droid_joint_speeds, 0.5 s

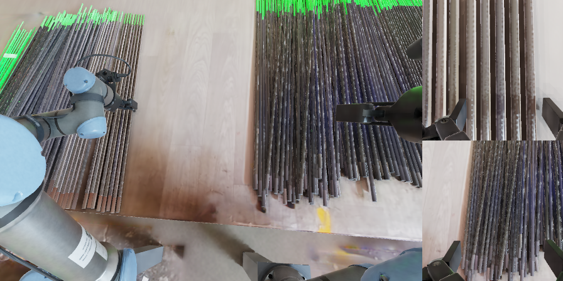R joints -72 -54 -111 -76 83 14, 379 -355 428, 49 3 -87, 2 -100 -2, 88. L joints -75 -116 -117 -23 87 9, 602 316 8, 25 2 -97, 8 -100 0, 80. Camera 163 -100 796, 38 5 -93, 6 -100 -3

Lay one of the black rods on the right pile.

[0.00, 0.00, 0.00, 0.00, 0.00, 0.00, 0.00, 0.00, 0.01, 0.00, 0.00, 0.00, 0.00, 0.33]
